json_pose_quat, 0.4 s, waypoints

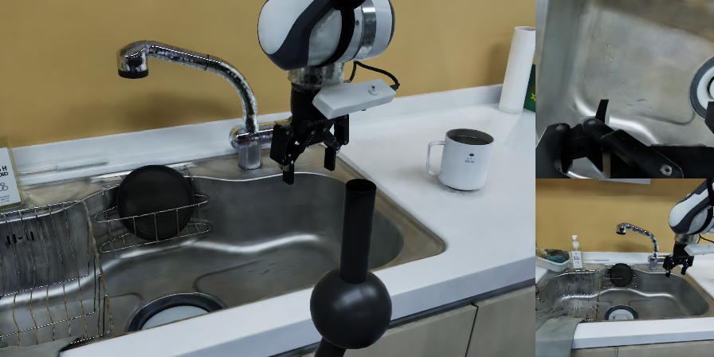R 633 48 358, 1 1 -100, -23 97 1, 88. Camera -45 417 742, 82 -35 -45, -39 -92 0
{"arm": {"position": [0.633, 0.048, 0.358], "rotation": [0.006, -0.114, 0.993, 0.004], "gripper": 0.088}}

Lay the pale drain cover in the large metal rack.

{"arm": {"position": [0.649, 0.210, 0.288], "rotation": [0.012, -0.182, 0.983, 0.000]}}
